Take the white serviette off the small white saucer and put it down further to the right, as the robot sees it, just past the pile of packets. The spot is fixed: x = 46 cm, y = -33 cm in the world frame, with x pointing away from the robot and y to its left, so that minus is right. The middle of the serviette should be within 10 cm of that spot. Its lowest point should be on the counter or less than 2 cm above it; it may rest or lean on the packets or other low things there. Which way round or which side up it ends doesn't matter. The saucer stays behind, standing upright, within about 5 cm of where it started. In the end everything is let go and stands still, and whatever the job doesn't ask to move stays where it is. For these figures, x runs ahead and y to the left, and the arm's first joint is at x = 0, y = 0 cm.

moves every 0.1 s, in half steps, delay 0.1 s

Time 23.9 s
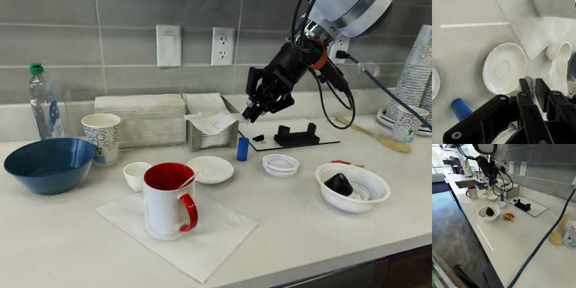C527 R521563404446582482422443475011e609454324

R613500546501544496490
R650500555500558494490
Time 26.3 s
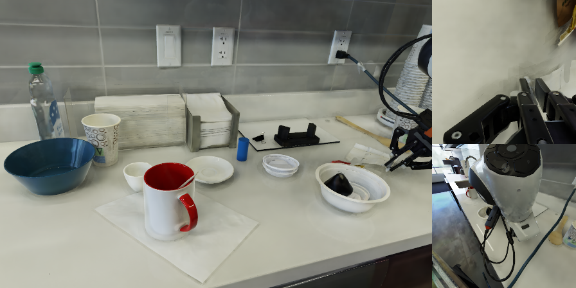C527 R621598421465589530436454561011e624455330

R512498479
R512498479
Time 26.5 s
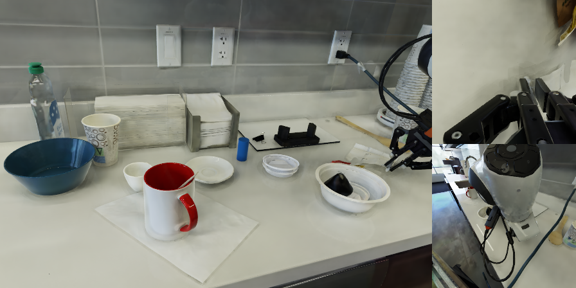C527 R621599421465589530436454561011e624455330

R512496479
R507494485
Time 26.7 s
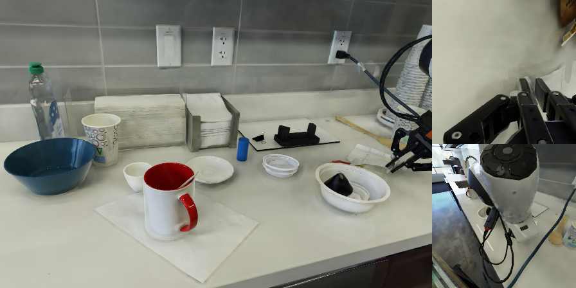C527 R622599419466589531436454561011e624454329

R503492490
R499492498
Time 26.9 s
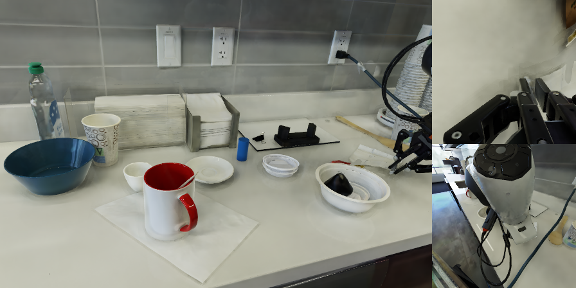C527 R623599418466589531436454561011e625454328

R498496501
hold
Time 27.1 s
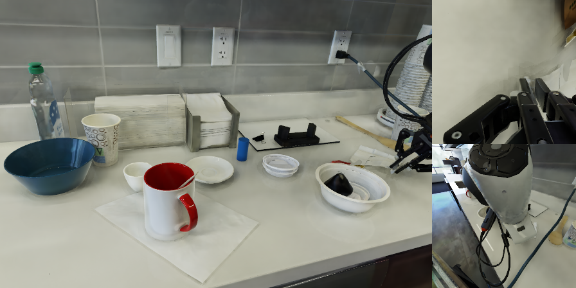C527 R623598418466589532436454561011e625453327

R499504503
R501504502
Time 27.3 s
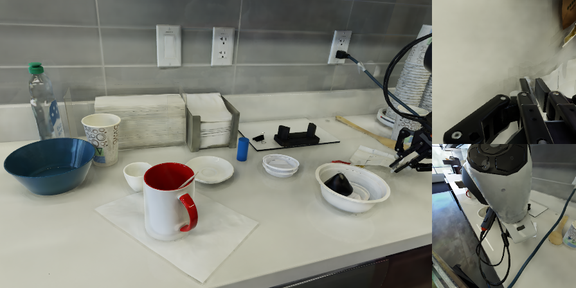C527 R622598418466589532436453561011e625453327

R501504502
R501504502
R501504502
R501504502
R501504502
R501504502
R501504502
R501504502
R501504502
R501504502
R501504504
R501502504
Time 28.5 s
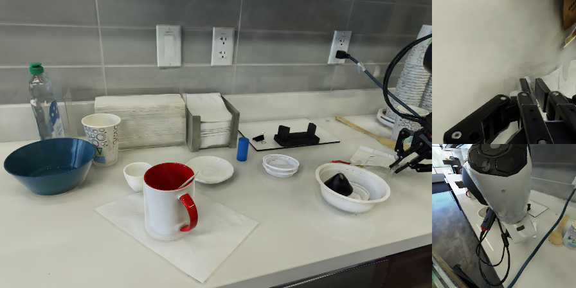C527 R622598417466589532436454561011e625453327

R499500504
R499498504
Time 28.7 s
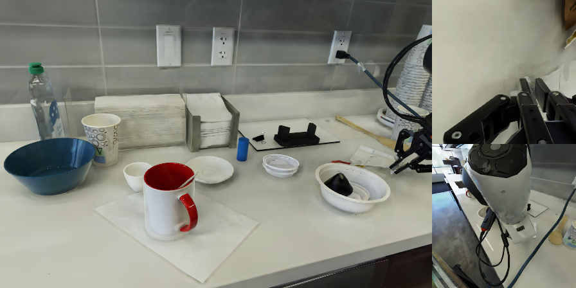C527 R622598417467589532436454561011e625453327

R499498504
hold
hold
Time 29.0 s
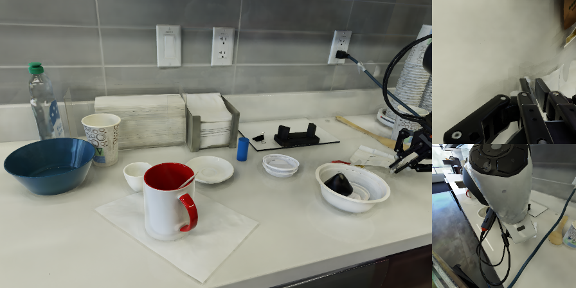C527 R622598418467589532436454561011e625453328

hold
hold
R500500500498500501540
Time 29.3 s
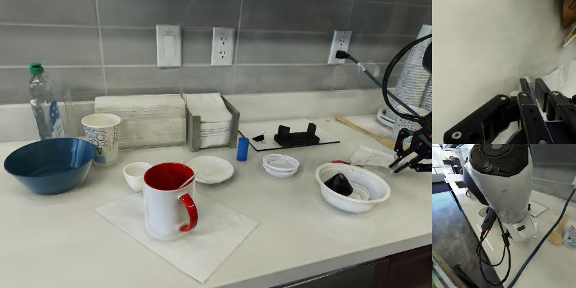C527 R622598418467589532436454561011e625454328

R500498500498500501540
R504486494500500500540
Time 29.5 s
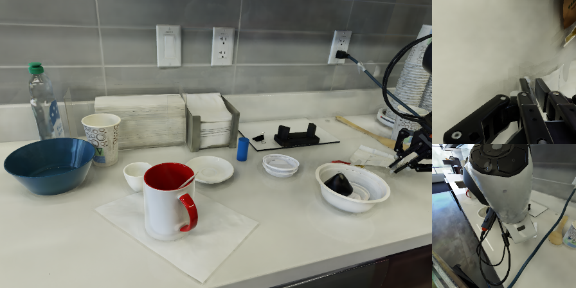C527 R622598418467589532436454561016e625454328

R509472489500498500540
R517428482500498500540
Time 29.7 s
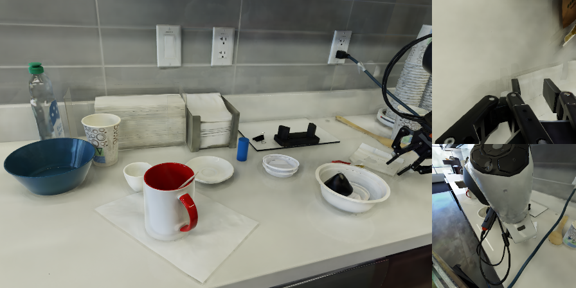C527 R622598418467589532436454562034e625453327

R521384476500498500540
R518356471501500504537
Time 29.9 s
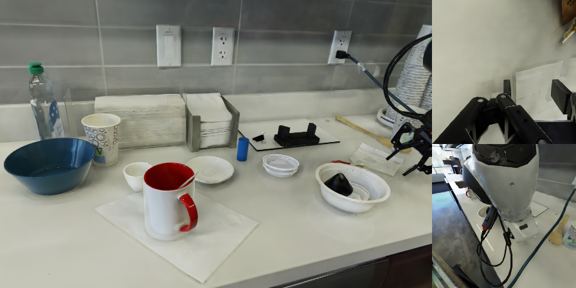C527 R624595419468590531435456562051e626453325

R508344461504500505528
R498386456503498508519
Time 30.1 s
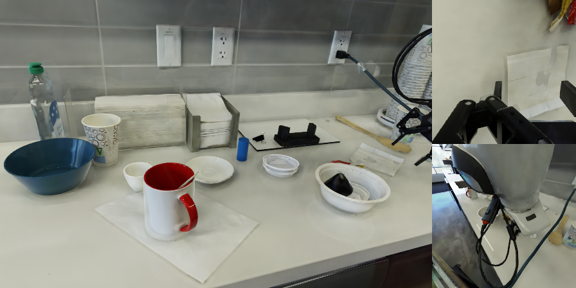C527 R627586420470590531435456562069e628450318

R491430455501498508510
R491472455498496507500
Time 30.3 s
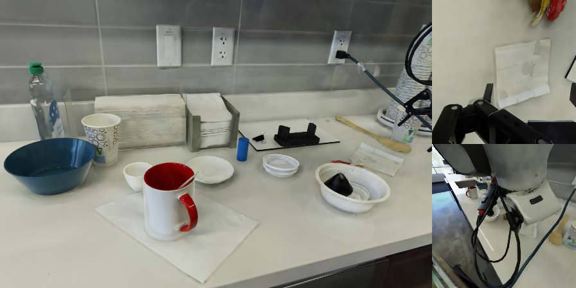C527 R627576420469589534436454562083e631447310

R491494461496496506500
R493502468495496504500
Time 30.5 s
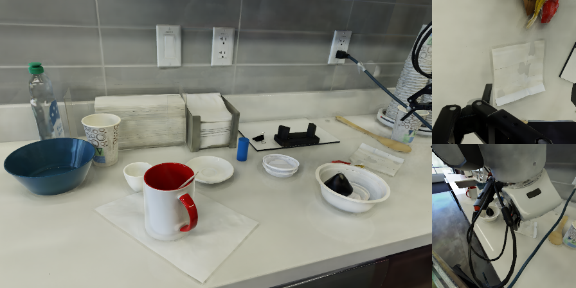C527 R627574418468588534436453562084e632447306

R495500474495496504500
R495494480
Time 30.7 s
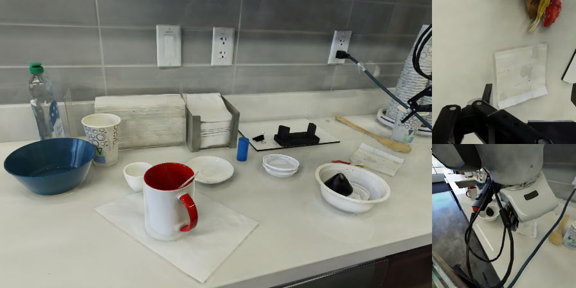C527 R626575417468589533436454562084e632447306

R497492486
R497490492
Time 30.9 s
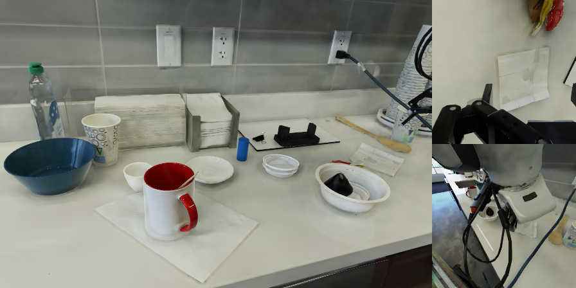C527 R626575415467589531436454562084e632447305

R499494496
hold
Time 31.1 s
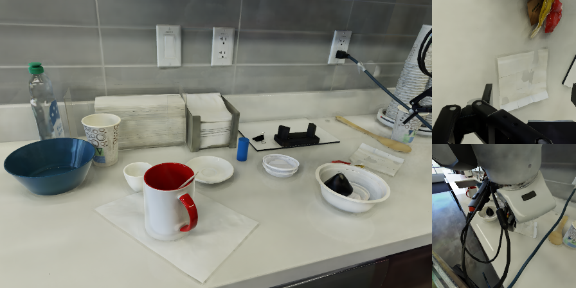C527 R626574415466589532436454561084e633446304

hold
hold
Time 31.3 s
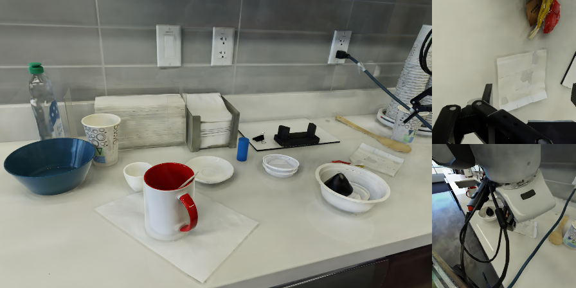C527 R626574414466589532436453561084e633446303

R501504502
R501504502
R501504502
R501504504
R501504504
R501504504
R501504504
R501504504
R501502504
hold
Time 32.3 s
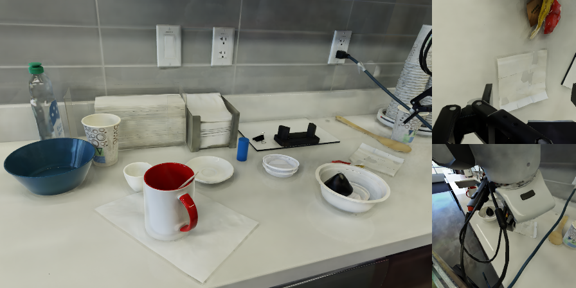C527 R626574414466589532436454561084e633446303

R501500504
R501500504
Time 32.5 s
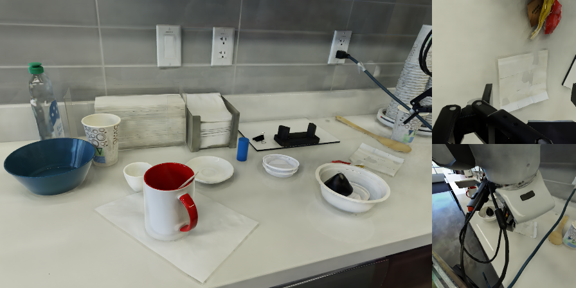C527 R626574414466589531436454562084e633446303

R501498504
R501498504
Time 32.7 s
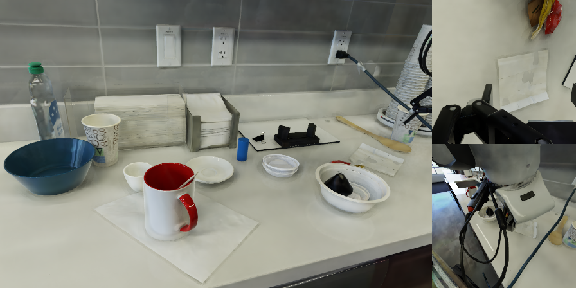C527 R626575414466589531436454562084e633446303

R501498504
hold
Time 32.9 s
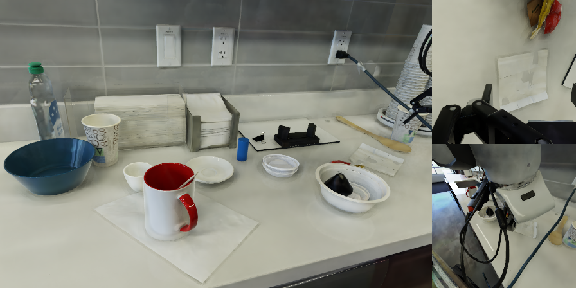C527 R626574414466589532436454561084e633446303

hold
hold
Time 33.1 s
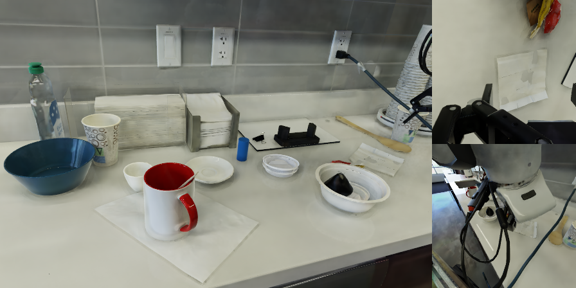C527 R626574414466589532436454561084e633446303

hold
hold
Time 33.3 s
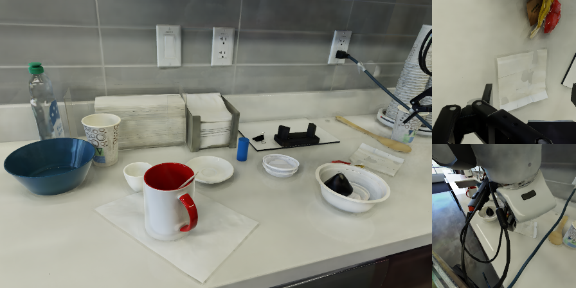C527 R626574415466589532436454561084e633446303

hold
hold
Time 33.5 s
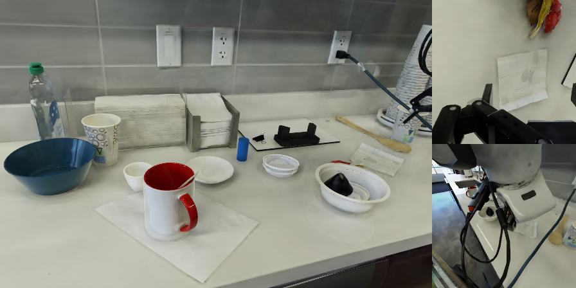C527 R626574414466589532436454561084e633446304

done
